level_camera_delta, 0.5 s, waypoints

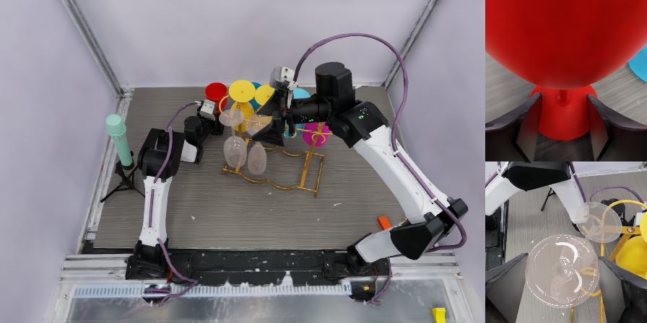R 27 579 435, -96 26 13, 13 1 99, 70. L -118 943 744, 43 13 89, 90 -2 -43, 46. Camera 965, -2 87 50, 100 2 0

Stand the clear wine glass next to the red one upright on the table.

R490484467474498508459 L474447437506501501501
